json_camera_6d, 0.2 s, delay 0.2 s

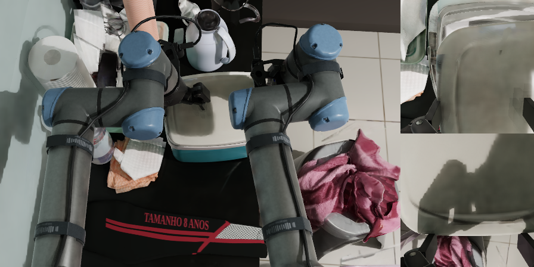R 170 -67 1225, -21 35 91, -8 -94 34, 88. L -37 -57 1207, 26 32 91, 96 -16 -21, 88. Camera 1382, 0 -35 -94
{"right": {"position": [0.170, -0.067, 1.225], "rotation": [-0.976, -0.002, -0.220, -0.075, -0.937, 0.342], "gripper": 0.088}, "left": {"position": [-0.037, -0.057, 1.207], "rotation": [-0.078, -0.933, 0.350, 0.964, -0.160, -0.213], "gripper": 0.088}}

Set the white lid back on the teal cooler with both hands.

{"right": {"position": [0.171, -0.092, 1.279], "rotation": [-0.974, -0.001, -0.225, -0.078, -0.935, 0.345], "gripper": 0.088}, "left": {"position": [-0.032, -0.083, 1.260], "rotation": [-0.075, -0.934, 0.350, 0.963, -0.159, -0.219], "gripper": 0.087}}
